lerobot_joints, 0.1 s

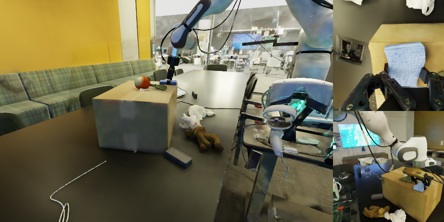R joints 5 33 -8 -106 16 148 -34, 686 -26 271, 16 6 -98, -34 94 0, 59. Camera 185 887 483, 46 -81 -37, -87 -50 0
{"j1.pos": 4.8, "j2.pos": 32.9, "j3.pos": -8.1, "j4.pos": -106.0, "j5.pos": 15.7, "j6.pos": 148.3, "j7.pos": -34.2, "grip.pos": 70}

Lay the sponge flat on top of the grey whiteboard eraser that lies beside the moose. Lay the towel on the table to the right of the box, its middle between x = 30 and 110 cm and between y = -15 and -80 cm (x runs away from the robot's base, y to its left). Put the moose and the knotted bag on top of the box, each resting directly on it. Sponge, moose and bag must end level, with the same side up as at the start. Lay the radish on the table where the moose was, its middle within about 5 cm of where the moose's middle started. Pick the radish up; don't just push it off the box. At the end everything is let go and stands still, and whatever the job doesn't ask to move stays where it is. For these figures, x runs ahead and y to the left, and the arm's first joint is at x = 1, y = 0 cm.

{"j1.pos": 5.3, "j2.pos": 31.0, "j3.pos": -8.6, "j4.pos": -106.8, "j5.pos": 15.2, "j6.pos": 146.9, "j7.pos": -33.7, "grip.pos": 22}
